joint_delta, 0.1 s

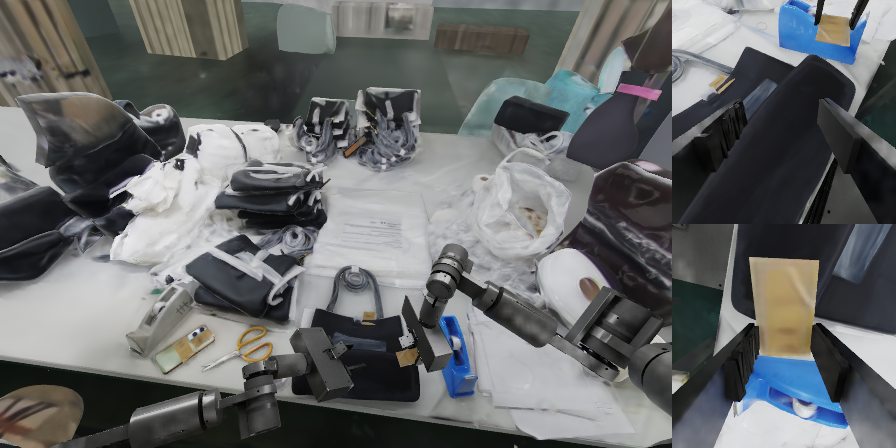R joints 142 -67 -145 -79 48 105 -44, 453 -216 131, 0 0 -100, 97 23 0, 38. L joints 70 89 -30 -74 -1 39 -19, 443 -52 132, 37 -70 -61, -88 -47 1, 55. Torso joints 170. Base. Camera 60 -2 966, 73 0 -68, 0 -100 0

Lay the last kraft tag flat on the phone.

R495496510502489504490490 L428514570572369438572501 B500500500
